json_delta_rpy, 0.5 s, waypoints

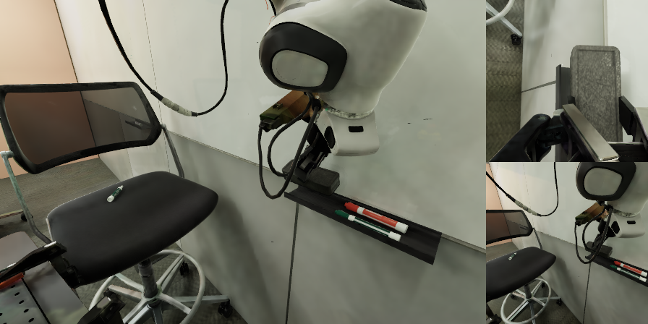R 626 -229 96, 42 33 -84, 91 -18 38, 47. Camera 169 -375 306, 75 55 -38, 59 -81 -1

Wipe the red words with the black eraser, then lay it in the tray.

{"arm": {"position": {"x": 11.0, "y": -1.0, "z": -13.4}, "rotation": {"roll": 0.6, "pitch": -0.6, "yaw": 0.7}, "grip": 0.07}}
